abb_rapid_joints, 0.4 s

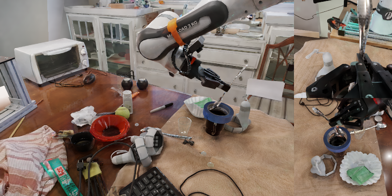R joints 0 49 -7 -67 -15 53 -24, 470 -114 213, -90 -18 -40, -23 97 6, 7. Camera 385 523 511, 47 -73 -50, -85 -53 -1
MoveAbsJ [0.4,49.2,-6.8,-67.2,-15.2,52.7,-23.9], vmax, fine, tool0;
g_MoveTo 7.0;

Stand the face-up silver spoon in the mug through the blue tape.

MoveAbsJ [1.6,47.2,-7.8,-68.7,-18.0,51.6,-23.3], vmax, fine, tool0;
g_MoveTo 0.0;
